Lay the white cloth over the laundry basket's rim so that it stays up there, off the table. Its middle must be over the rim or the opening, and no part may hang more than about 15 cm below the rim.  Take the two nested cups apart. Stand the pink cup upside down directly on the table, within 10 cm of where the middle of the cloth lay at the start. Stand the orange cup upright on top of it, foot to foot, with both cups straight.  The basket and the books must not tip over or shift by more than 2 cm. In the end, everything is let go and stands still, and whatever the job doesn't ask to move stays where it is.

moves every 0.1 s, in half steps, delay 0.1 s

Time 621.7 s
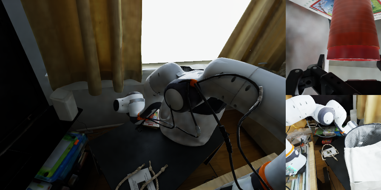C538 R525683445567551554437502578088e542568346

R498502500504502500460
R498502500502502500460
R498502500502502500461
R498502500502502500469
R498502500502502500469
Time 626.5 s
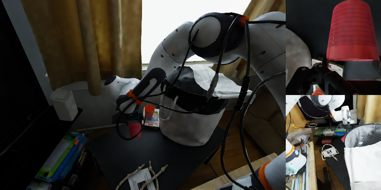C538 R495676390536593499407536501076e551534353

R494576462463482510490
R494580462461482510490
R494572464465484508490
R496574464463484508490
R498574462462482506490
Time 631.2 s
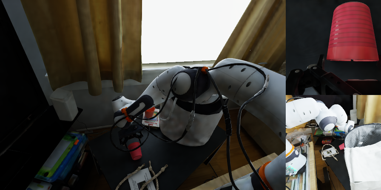C538 R495711377532590469407522470088e548569350

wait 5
R498500498508498503500
R498498496518496505500
R503496492530492508500
R513490491542490507500
R523482487548488507500
R527476484550486507500
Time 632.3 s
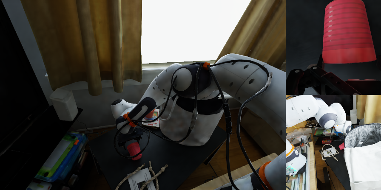C538 R491713376527595482407521470088e547564351

R529472482552486507500
R529470482552488509500e429400445
R527472482551488511500e415414424
R523472481551488511500
R519474479549488511500
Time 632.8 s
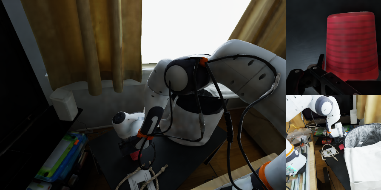C538 R494713374520596519408525470088e535552341

R515478479549488511500
R511484479547488513500
R509488481545488513500
R509494483537490512500
R509504485529490510500
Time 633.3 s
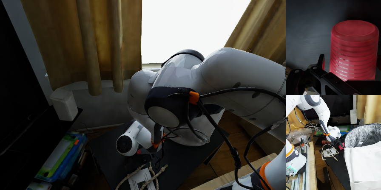C538 R495710372510586550408528471088e519550319

R513510489518494507500
R516512497508496503500
R518508505
R516506507
R512504507
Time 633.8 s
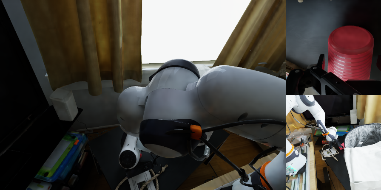C538 R495710370507582557408527472088e515552308

R510506501
R508508499
R508508499
R504506498
hold
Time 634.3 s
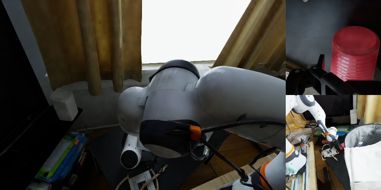C538 R496711370507582557409528471088e515552308

hold
R496500498
R496500498
R496500498
R496500498
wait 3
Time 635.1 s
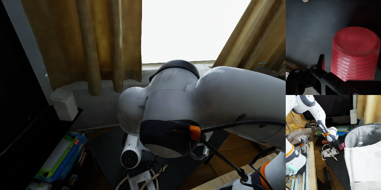C538 R496711370506582557408528471088e515553309

hold
R500500498500500500460
R500500498500500500460
R500500498500500500461
R500500498500500500470
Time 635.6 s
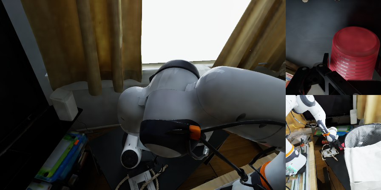C538 R496711370506582557408527471072e515552309

R500500498500500500477
R500500500500500500477
R500500500500500500477
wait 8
R500478500500498496490
R500456502500496494490
R495440508499486480490
R497428514498476468490
R499426516497470458490
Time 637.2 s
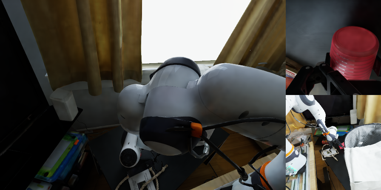C538 R494707371507582556412532465069e515549310

R503430516497468454490
R507442514497468452490
R509452515497468450490
R511466513497468450490
R511474513497468450490
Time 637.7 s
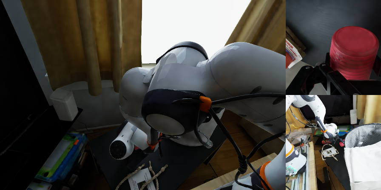C538 R491699375515580558430550449069e517542313

R507482514497466450490
R501486516497466450490
R499490518497466450490
R497492518497468450490
R497498518495468450490
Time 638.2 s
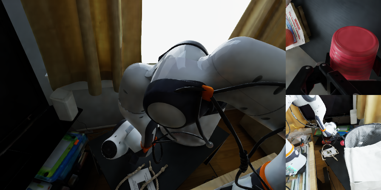C538 R490696378524575561463566434069e518542316

R497502518495468450490
R497506518495468450490
R499508518497468450490
R497508518497468450490
R497508516497468450490
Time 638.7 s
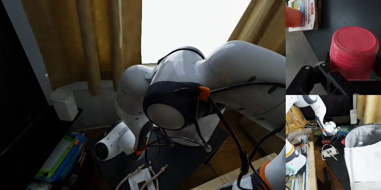C538 R488694382529569566493570429069e518544316

R495508516495468450490
R495506516497468450490
R495506516497468450490
R493504516497468450490
R491504515497466450490
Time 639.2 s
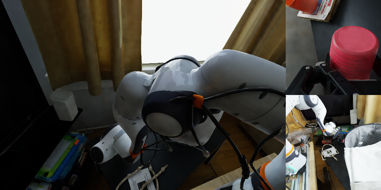C538 R486694386533562571531564430069e517550316

R489502515499466448490
R487502515499464448490
R487500515501462450490
R487500515501462450490
R487500515501462450490
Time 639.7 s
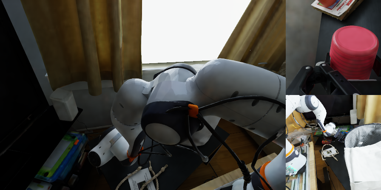C538 R484694389533556576559551437069e517555315

R487500517501464450490
R485500519501462450490
R485506521501462450490
R485512521503462450490
R485522521503462448490
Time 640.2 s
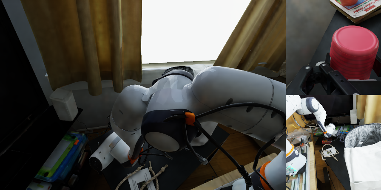C538 R482695392529549582584528454069e517561314

R483532521503462448490
R483538519505466454490
R485538515504472462490
R485534513506476470490
R487524509506482476490
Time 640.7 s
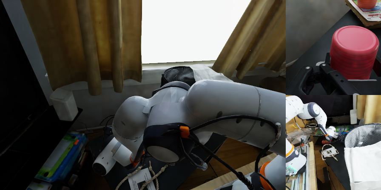C538 R480702395524545586595506470069e518569313

R488518507507488484490
R490516503507492488490
R490516501507494490490
R494516502507494490490
R496518502507494492490e512540497
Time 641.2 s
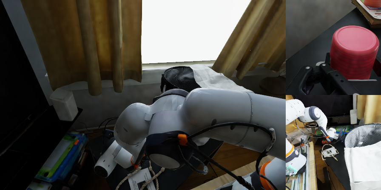C538 R479705396522543587597503474069e520574313

R496514502505496492490e512534499
R498510500505498492490
R500506498502500494490
R500504496503500492490
R500504494503498492490
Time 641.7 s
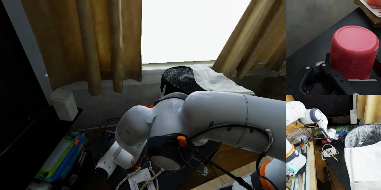C538 R478707397521542588597503475069e521578313

R502504494503498492490
R502504494
R500502496
hold
hold
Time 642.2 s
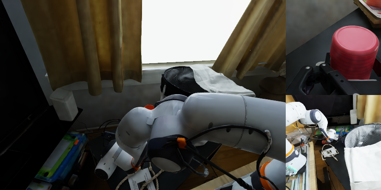C538 R479707396522541589597500476069e521579313

hold
hold
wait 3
R504500500
R504500500
R504502500
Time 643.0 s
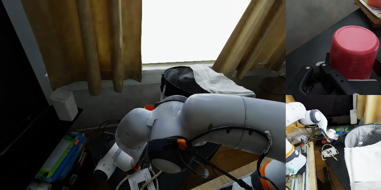C538 R478707396522540589597500476069e521579312

R502504502
R502506502
R500506502
R500506502500500500520
R498504502500500500520
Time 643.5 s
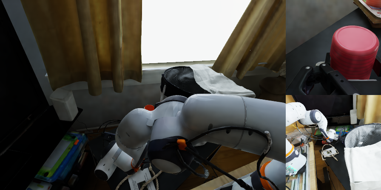C538 R479708396522540589597500476069e521580312

R498504502500500500520
R498502502500500500511
hold
hold
hold
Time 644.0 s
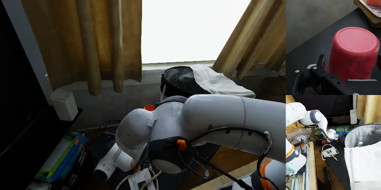C538 R479708396522540589597500476088e522580312

hold
hold
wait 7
R499480490
R497462478
R498426470
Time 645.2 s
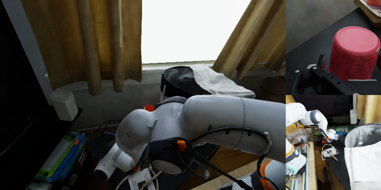C538 R478708396522540589597500476088e521578312

R500394462
R506360462
R516338465
R543362493496516506500
R567392520493526508500
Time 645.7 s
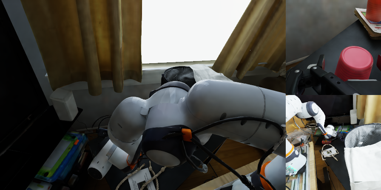C538 R474691393522539589597499476088e517565311

R574430531492528507500
R579466547492532507500
R577492553490534505500
R569504553490532505500
R558510558488532505500
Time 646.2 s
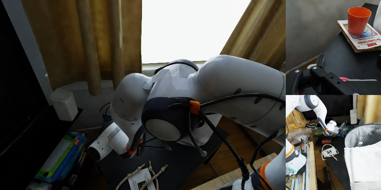C538 R488681403539543582590501457088e518553318

R550514563490534507500
R544518561490532507500
R544522565490534507500
R546526567490534505500
R544526565490534505500
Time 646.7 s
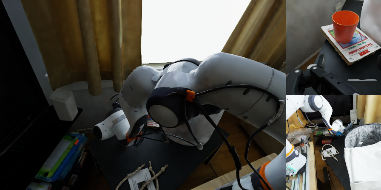C538 R498682417554548569579501438088e523556327

R542532563492528505500
R538536557494522506500
R535536546496518504500
R528534538496514504500
R518528527498512502500
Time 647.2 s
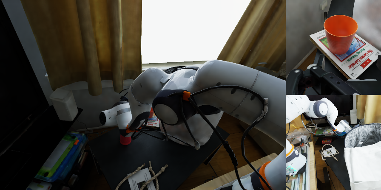C538 R507686427561552560570500429088e529564334

R513524521498508502500
R509520517498506502500
R509518513
R509516513
R509514513
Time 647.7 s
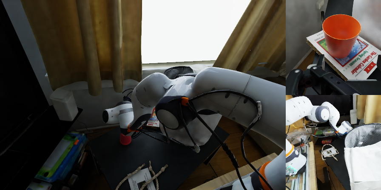C538 R510689431563552558568500426088e532571336

R509514513
R509514513
R507510508
R504508506
R500504504
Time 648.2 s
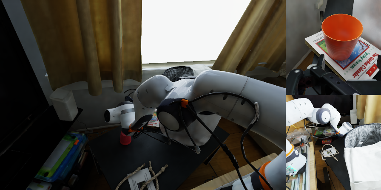C538 R512691433563552557567500426088e534574336

hold
hold
hold
hold
hold
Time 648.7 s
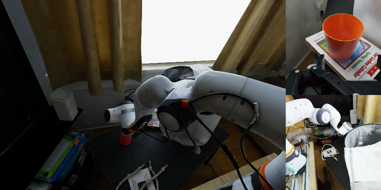C538 R512691433563553557567500426088e534575337

hold
hold
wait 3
R505498514
R512496527500500500500
R518496537
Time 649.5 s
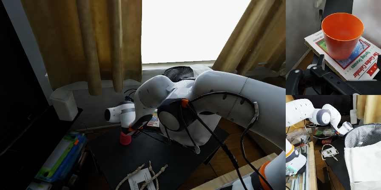C538 R512692433564553556566499425088e535575337

R521498541
R522500537
R520502533
R518504529
R516504529
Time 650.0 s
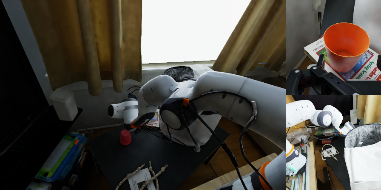C538 R517691439565554554565499424088e538577339

R511502523
R509502523502494502500
R507502522502494502500
R507502522502494502500
R505502520502494502500
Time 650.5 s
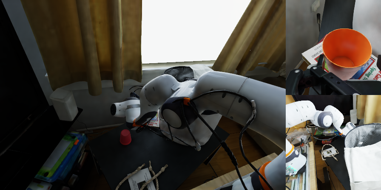C538 R520691441565553553564498423088e540577341

R505502520502494502500
R505502522502494502500
R506502524502494502500
R505502522502492502500
R501504518502492502500
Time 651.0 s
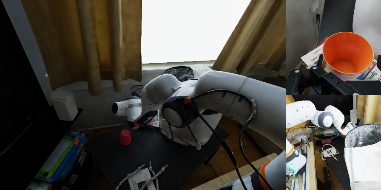C538 R522691443566554553564498423088e540577342

R497504514502494502500
R495502510502494502500
R495502510502494502500
R495502510502494502500
R497502508
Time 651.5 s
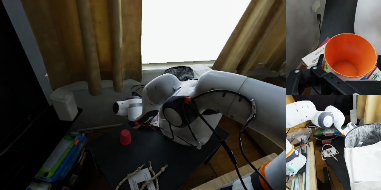C538 R522691444565554554564499424088e541578342

R500500504
hold
hold
R498498496
R498498496
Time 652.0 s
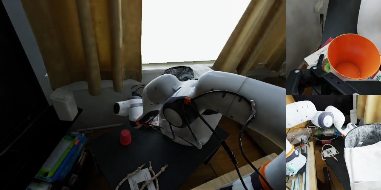C538 R522692446563554555566500425088e541578342

hold
hold
R502496500
R502496500
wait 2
R502498498502502500460
R502498498500502500460
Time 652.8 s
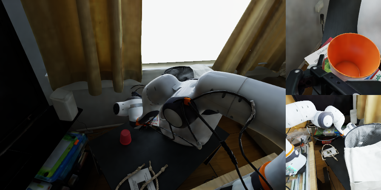C538 R522692445563554556566500425087e541578342

R502498498500500500461
R502498498500500500468
R500498498500500500468
R498498500500500500468
hold
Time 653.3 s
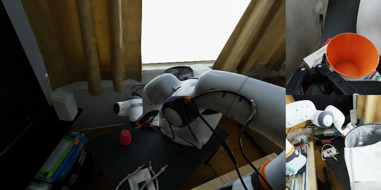C538 R522691445564554555566500425078e540576342

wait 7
R500476500
R498452500
R485414485
R472384470
R450382439
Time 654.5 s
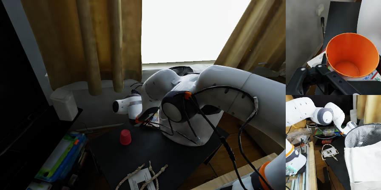C538 R520683446563553556566500425078e538568342

R436390410498498500490
R439426394
R447456390496500498490
R455478397496500498490
R477492426
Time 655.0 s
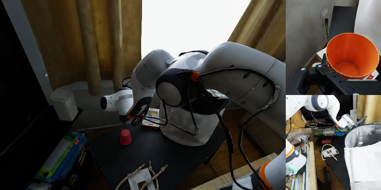C538 R506669433561553558569501427078e530551337

R476496434
R470496436498502500490
R459494427
R466492440
R462492435
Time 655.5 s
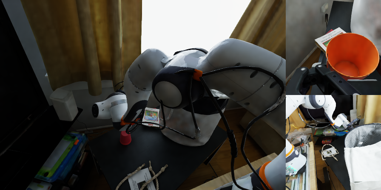C538 R497669419560554560571500429078e526548332

R460492431498504500490
R455494425
R464494438
R462494435498504500490
R460496437
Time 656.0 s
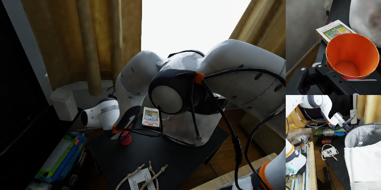C538 R489669409559553561572500431078e523547327

R458496437
R463498446
R469508456498506500490
R476518466
R482526475498506500490
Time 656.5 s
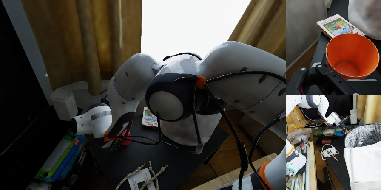C538 R482668398558553562573500432078e520547322

R485528481500506500490
R491532487500508500490
R495532492500508500490
R496532496498508500490
R496532498498508500490
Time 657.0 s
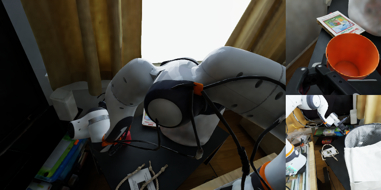C538 R480671396557553562573500432078e519550321

R496532498498508500490
R496530498498508500490
R498524496498508500490
R498518496498508500490
R498514496498506500490
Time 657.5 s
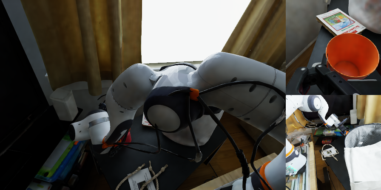C538 R480674396557553562573501432078e519554321

R498510496498506500490
R498510496498506500490
R496508498498506500490
R494506500
R492502501
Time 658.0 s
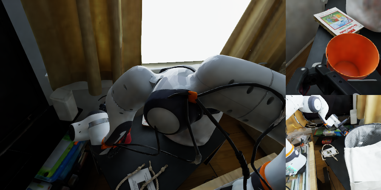C538 R481676395559553560571501430078e520556320

R494500502
R496498502
hold
hold
hold
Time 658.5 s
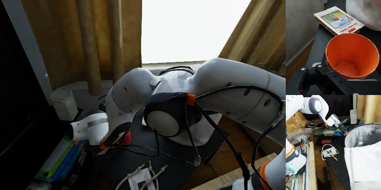C538 R479676395559554560571500429078e520558320

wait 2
R504502498
R504504496
R506506496
R504506496
R504504496500500500514
R502504498500500500511
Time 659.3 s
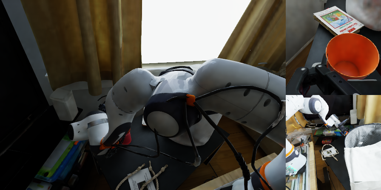C538 R480677395560554560571500430078e520558320

R502502498500500500511
hold
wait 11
R491498491
R481498483
R472498472
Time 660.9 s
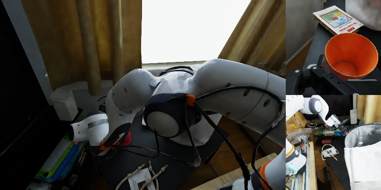C538 R480677394560554560571499430088e519558320

R464496468
R454486461
R447478456
R437458448
R430438441
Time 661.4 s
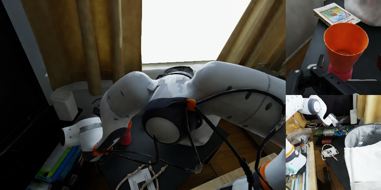C538 R472674385559554560571500430088e518558315

R431432443
R435428448
R458446469
R477466488
R494484504
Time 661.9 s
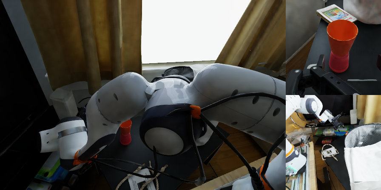C538 R462664375559554560571501430088e515557310

R499494510
R499496508
R499496508
R498496506
R498496506
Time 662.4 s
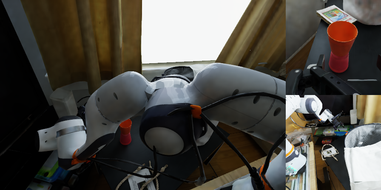C538 R462663376559554560571500430088e515557310

hold
hold
hold
hold
hold
